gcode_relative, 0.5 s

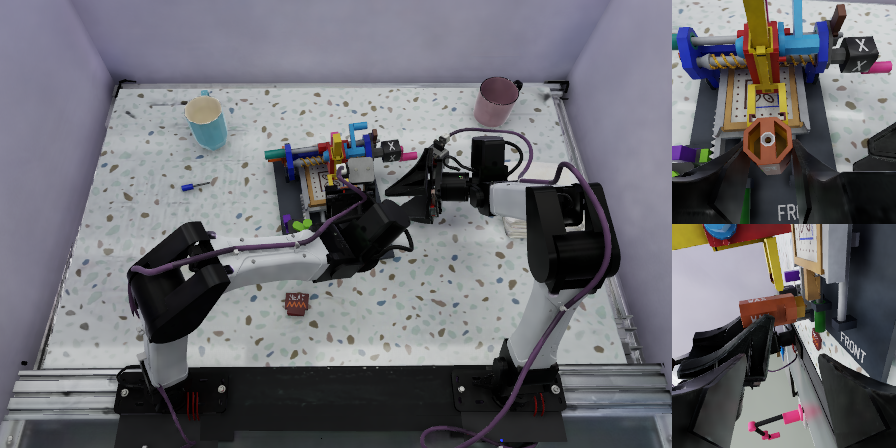R 341 -105 115, 16 96 -22, -9 -21 -97, 69. L 333 -14 126, 94 11 -33, 11 -99 0, 36. Camera -168 10 949, 48 0 -88, -1 -100 0

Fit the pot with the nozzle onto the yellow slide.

T1 G91 G1 X-0.3 Y0.3 Z0.7 A0.2 B0.0 C0.1 S69.7
T2 G91 G1 X0.0 Y-0.9 Z-0.3 A-0.2 B-0.2 C-0.1 S0.0
